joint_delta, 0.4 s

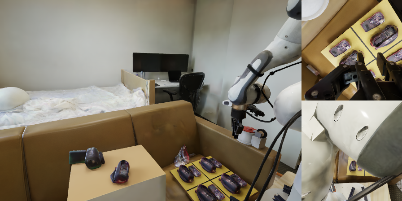R joints -69 27 23 -130 -26 152 -68, 381 -364 344, -2 -1 -100, -69 73 1, 25. Camera 1 467 776, 81 -52 -28, -54 -84 0

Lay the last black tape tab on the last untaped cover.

R488570513641546411457499
